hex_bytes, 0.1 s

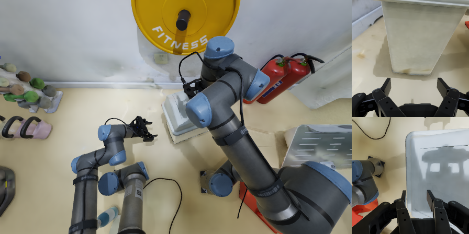R 133 566 273, 3 99 -13, -37 13 92, 42. L -126 817 243, 67 70 27, 43 -7 -90, 88. Camera 1022, 1 93 37, 100 -1 0

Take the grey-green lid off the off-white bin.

8008008007FE7FE7F68417C07FF8527FC82E83D000
